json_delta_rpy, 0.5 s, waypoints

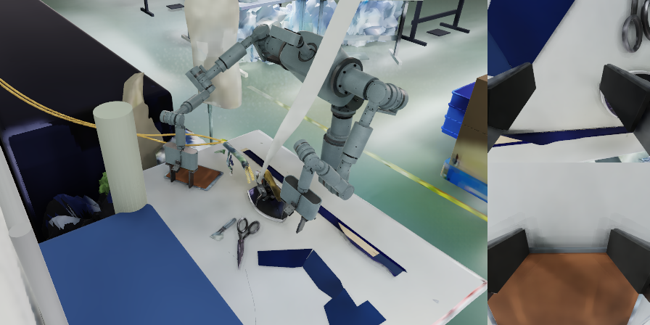R 632 -143 19, 7 2 -100, 50 -87 2, 88. L 457 418 106, 4 -18 -98, 13 -97 18, 70. Camera 1268 1301 1185, -46 -68 -56, -83 56 0

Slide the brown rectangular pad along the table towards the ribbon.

{"right": {"position": {"x": -29.5, "y": -9.7, "z": -2.2}, "rotation": {"roll": -2.1, "pitch": 4.7, "yaw": 2.1}}, "left": {"position": {"x": 1.4, "y": 1.5, "z": 7.7}, "rotation": {"roll": -2.4, "pitch": -0.3, "yaw": 1.7}, "grip": 0.73}}
